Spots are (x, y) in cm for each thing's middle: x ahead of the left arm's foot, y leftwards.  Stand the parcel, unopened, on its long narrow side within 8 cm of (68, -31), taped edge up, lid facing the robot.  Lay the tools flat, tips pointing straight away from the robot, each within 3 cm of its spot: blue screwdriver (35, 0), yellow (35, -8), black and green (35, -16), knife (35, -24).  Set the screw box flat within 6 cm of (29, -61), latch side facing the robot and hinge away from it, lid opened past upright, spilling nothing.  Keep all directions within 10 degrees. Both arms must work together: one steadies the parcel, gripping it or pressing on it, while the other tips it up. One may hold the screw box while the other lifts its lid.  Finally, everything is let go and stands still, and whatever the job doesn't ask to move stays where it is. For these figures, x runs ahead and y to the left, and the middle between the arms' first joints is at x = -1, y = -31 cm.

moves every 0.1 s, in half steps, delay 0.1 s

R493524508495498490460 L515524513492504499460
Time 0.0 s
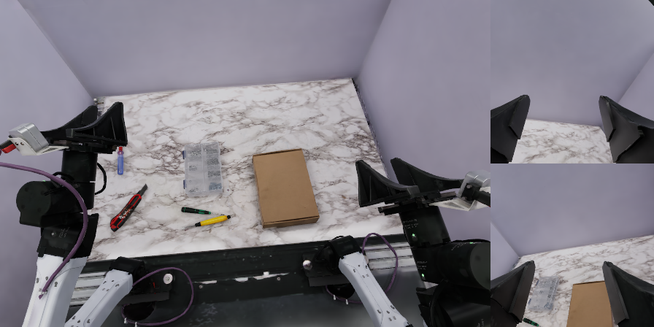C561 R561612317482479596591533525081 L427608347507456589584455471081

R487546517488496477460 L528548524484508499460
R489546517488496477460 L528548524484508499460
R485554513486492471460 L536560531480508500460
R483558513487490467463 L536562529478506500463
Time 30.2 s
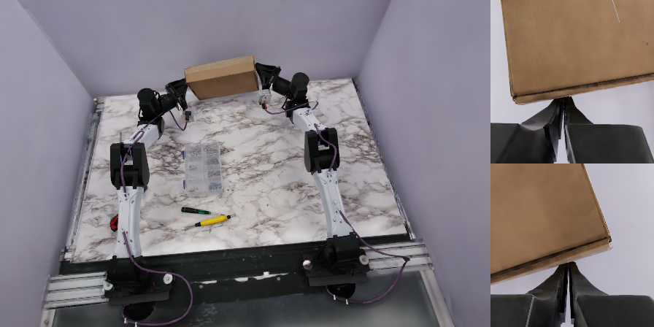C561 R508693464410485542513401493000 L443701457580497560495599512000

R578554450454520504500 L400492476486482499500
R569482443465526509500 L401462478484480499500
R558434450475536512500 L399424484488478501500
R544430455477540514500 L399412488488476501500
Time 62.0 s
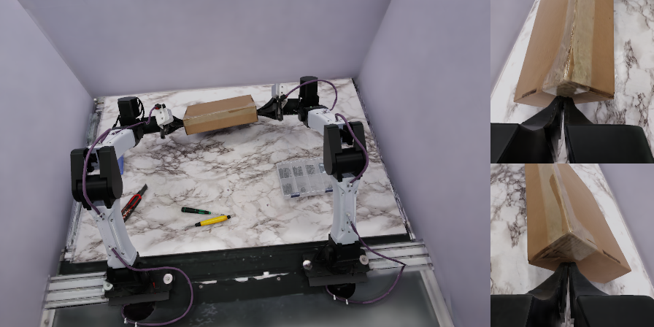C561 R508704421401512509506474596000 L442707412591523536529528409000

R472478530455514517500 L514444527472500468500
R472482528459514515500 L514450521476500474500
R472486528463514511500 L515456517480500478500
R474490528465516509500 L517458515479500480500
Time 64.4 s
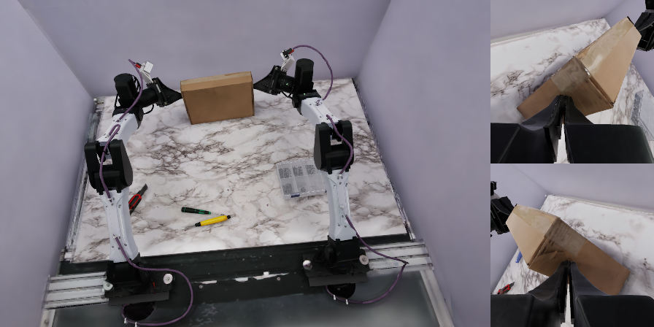C561 R506697448416514552546570555000 L437700440576516563556435449000

R461514517486516497500 L514486521490490497500
R467516515492514497500 L511488519494490500500
R467516513494512496500 L513488513498492500500
R467516511496510496500 L513488511498494500500
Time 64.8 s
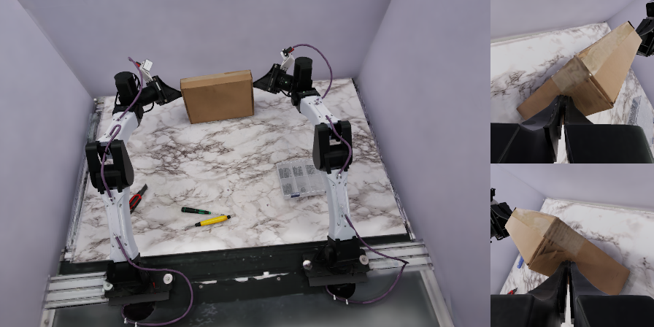C561 R506697450418516554547573550000 L437700441574517564556432453000

R467516511496510496500 L513488511498494500500
R467516509496510496500 L513488511
R465516509496510496500 L513488511
R465514509496510496500 L513488511
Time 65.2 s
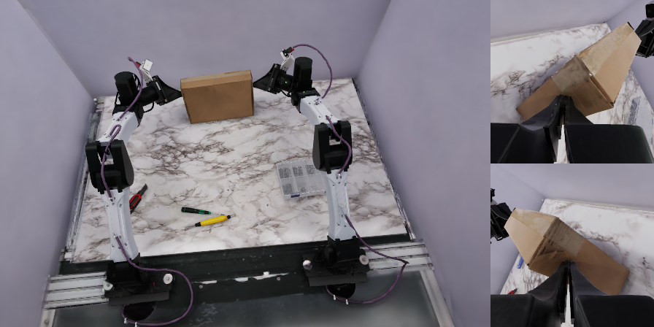C561 R506698450418516555548573549000 L437700442574517565556431454000

R469512508498508498500 L515490509
R472508504498506498500 L518490505
R474508500 L520492500
R476510498 L520492496
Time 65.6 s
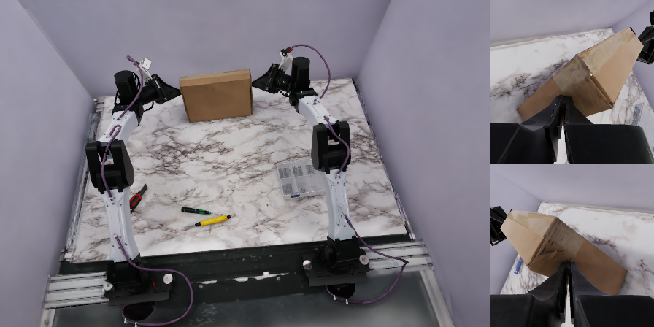C561 R505698452420518558550572547000 L436700444571519568559432457000

R476510496 L521492494502506500500
R478510494 L521492494502508500500
R478510494 L521492494502508500500
R478510494 L521492492502508500500
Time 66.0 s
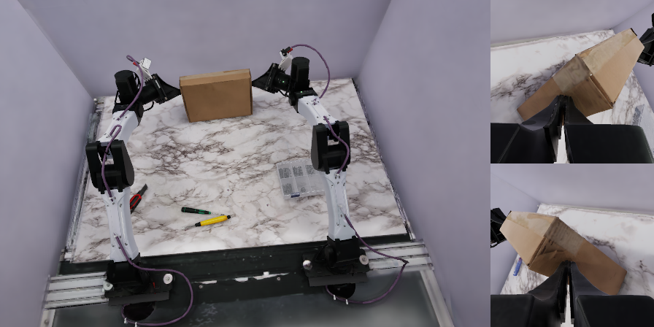C561 R505698452421518559551572547000 L436700444570519569560431458000

R476510494 L521492492504508500500
R477510492 L521494492504508500500
R477510492 L521494492504508500500
R477510492 L521494492504508500500
R477514492 L521498490504508500500
R477518490 L521502490504508500500
R479520486 L521502484504508500500
R479522480 L522504480504508500500
R482522477 L522506474504508500500
R484524473 L520506469502508500500
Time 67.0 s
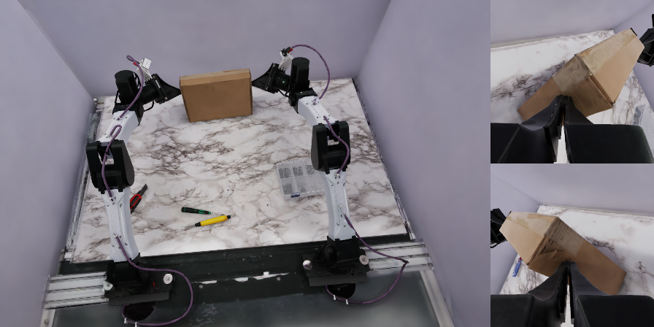C561 R505699452421516560551572548000 L436700444570518569560432458000

R486520469492498497500 L519506465498506500500
R488512469494498498500 L515504467498506500500
R492508473494500498500 L510504471
R497508482 L506502476498502500500
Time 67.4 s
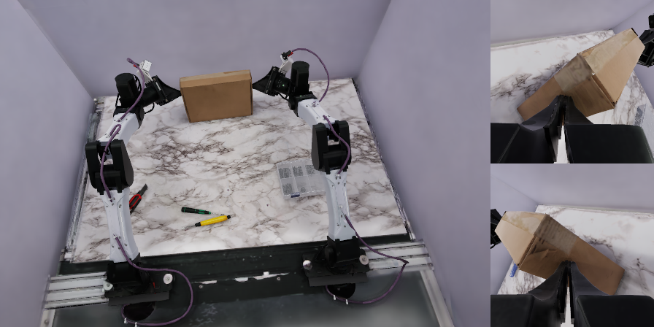C561 R506701451422516560551572547000 L436700443570517569560433456000

R495506484494502498500 L506502478
R495506484494500498500 L506502480
R495506484494500498500 L506500480
R495504486494500498500 L506500480
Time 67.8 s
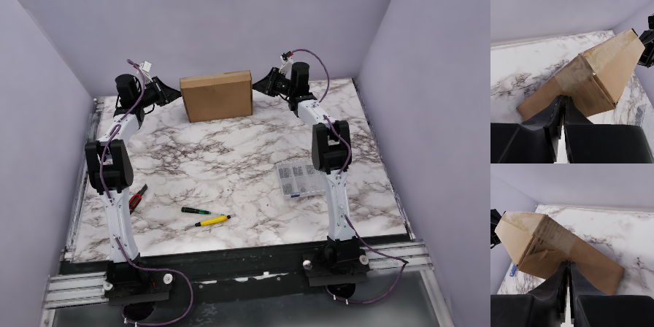C561 R506701451422516560551572547000 L436701442570517570560433456000

R495506486494500498500 L506500480
R495504486494500498500 L506500480
R495504486 L505500482
R495502490 L505498488
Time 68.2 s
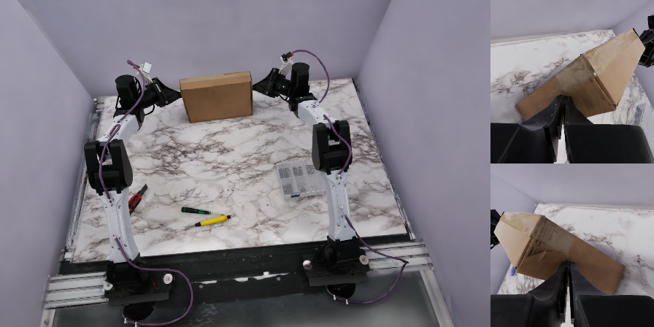C561 R506702450422517560552572546000 L436701441570517569560432457000

R494500494 L505498492
R494498496 L502496496
R494498498 L502496496
R494498498 L502496498
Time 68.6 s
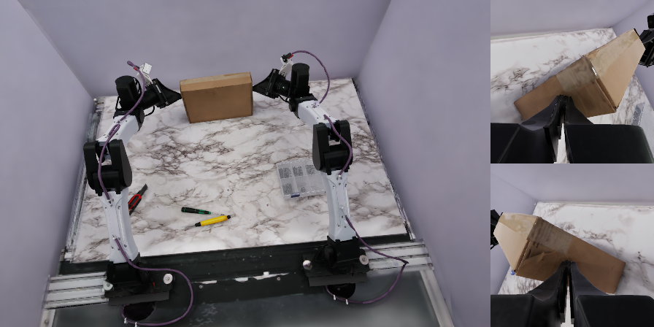C561 R506702449422518560552572545000 L436701440570518569560432458000

R494498498 L502496498
R494498498 L502496498
R494496498 L502496498
R494496498 L502496498
R494498498 L502496498
R494498498 L502496498
R494496498 L502496498
R516502501 L480502494
R538508503 L458506493
R562506507 L435506489
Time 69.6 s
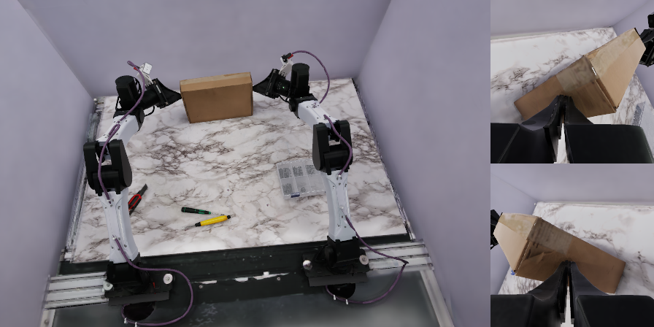C561 R506702449422518560552573545000 L436701440570518569560432457000

R585506511 L411506487
R595494487500504500500 L406500469500500506500
R605486470498508500500 L403496454501496512500
R612476454498516502500 L406496443502498522500
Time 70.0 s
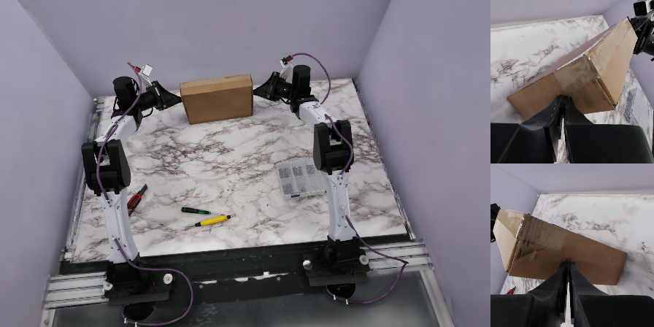C561 R506706444419521554549576543000 L437701434578518560553430452000

R619442463506524504500 L408490441509502533500
R626426474512530505500 L412500445513504539540
R630428478512532505500 L416524441509506543540
R626446480510532505500 L423548438505506544533
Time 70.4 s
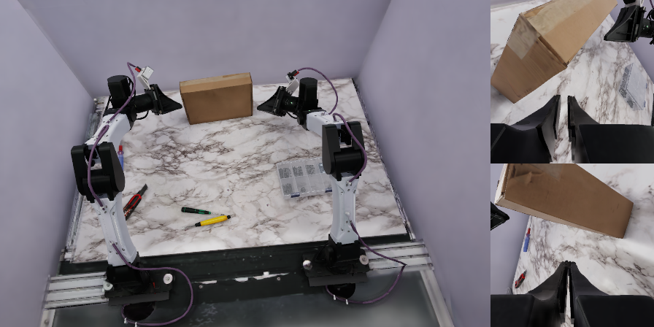C561 R512707429419526552548581534000 L438696422583524550553439441023

R622464475504532506500 L431564436500506546500
R620476473502532506500 L435568433498508548500
R619476471502532506500 L441566431500510550500
R617472471502532506500 L445562432502512552500
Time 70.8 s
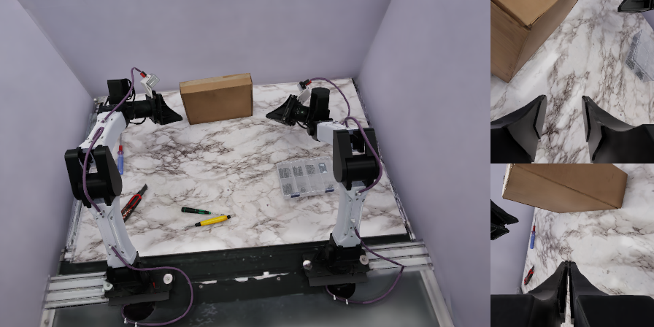C561 R520707418422528555548584525000 L439698411585535540553449432040

R615468471504532504500 L445562432502512554500
R613468469504532504500 L441562431502510556500
R613474467502532504500 L439564431502510556500
R611480464500530504500 L437564431502510556500
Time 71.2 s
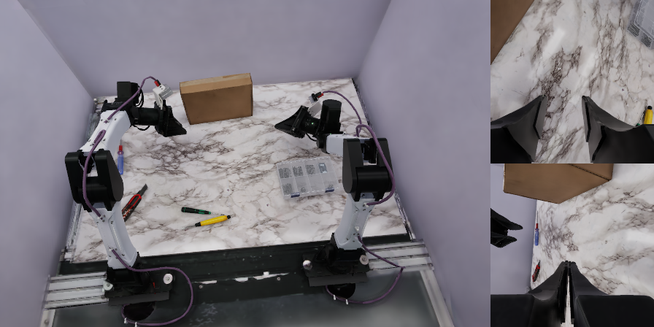C561 R528707406425530559547587515000 L444701399583548528549461422040

R609484464500530504500 L437562433502512558500
R607488462498530504500 L437562435502512558500
R606490458496530504500 L437562435502514558500
R604490458496530504500 L437562435502514558500
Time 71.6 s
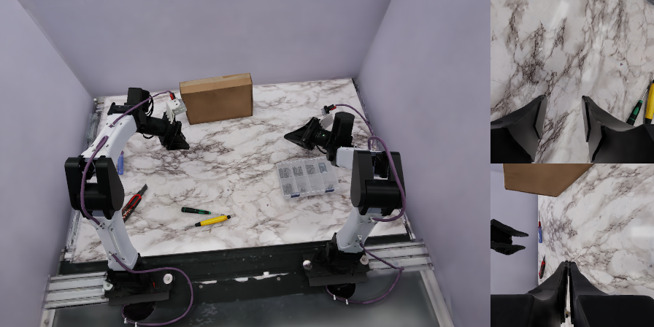C561 R535707395428532562545589506000 L448704386577562518542472414040

R602494454494530504500 L435558437504514558500
R598500449490528503500 L435556439504514558500
R596506447488528505500 L436554441503514560500
R597508445486526505500 L436554443503514560500
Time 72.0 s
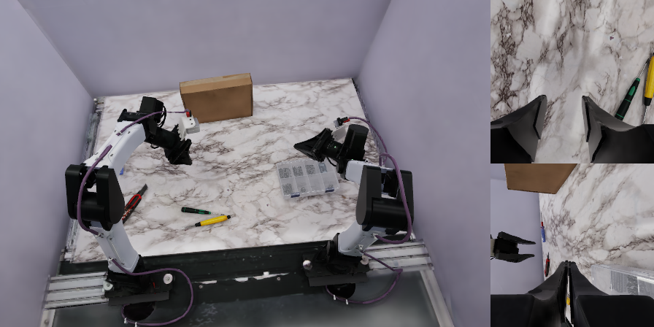C561 R543706384432533565542591498000 L451708374567574509532482407040

R593512441486526505500 L436554443503514560500
R591514437486526503500 L434554445503514560500
R587516433486524501500 L434552447503514560500
R586516430486522501500 L436550449505514561500
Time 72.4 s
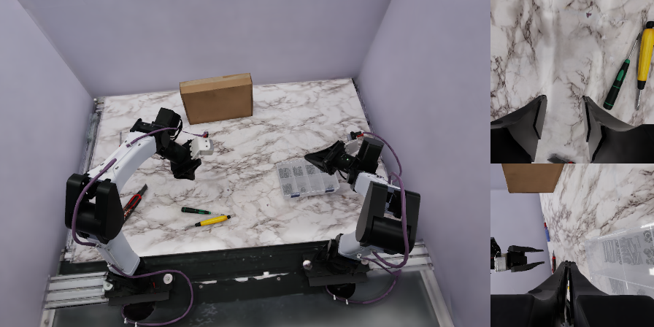C561 R551707373436536568537592486000 L455711361553585501519490402040

R584518430486522501500 L438548449505514561500
R580522424484520503500 L438546451505512561500
R574524419482520503500 L437542455507512561500
R557520440486514503500 L429534480506502551500
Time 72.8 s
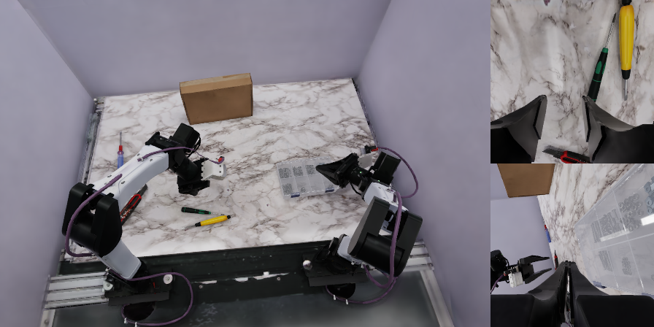C561 R560708363440539570533592477000 L458715348536593496503495400040

R550518444488512503500 L429532484506500549500
R548514448490510501500 L431530491506498547500
R556510450492514501500 L433530487506500547500
R553502466496514498500 L436526495505496540500
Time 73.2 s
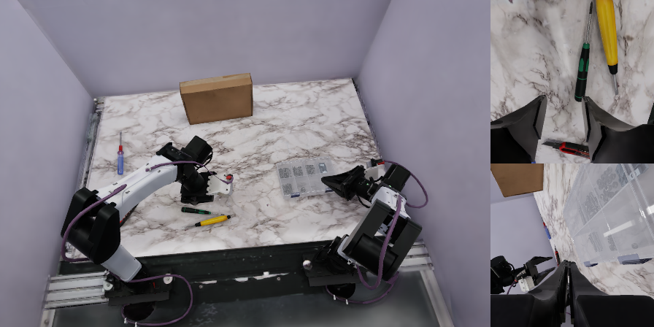C561 R563711354441543568529590468000 L459718341524597495492497400040

R546498475498510498500 L433522505507492539500
R546496479498510498500 L431520509507488537500
R550494482500512498500 L433520507507490537500
R551496484500512498500 L437518507505490535500
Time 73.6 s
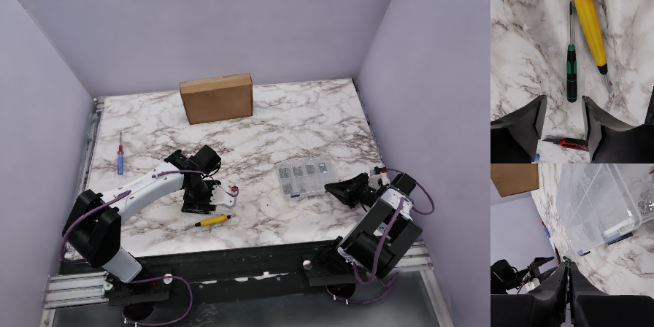C561 R565712349442545568528589465000 L459719337516599496486498401040

R547496486500510498500 L437516511506488533500
R545496487500510498500 L435516513506488533500
R545494487500512498500 L435516513506488533500
R545494487500512498500 L435516511506488533500
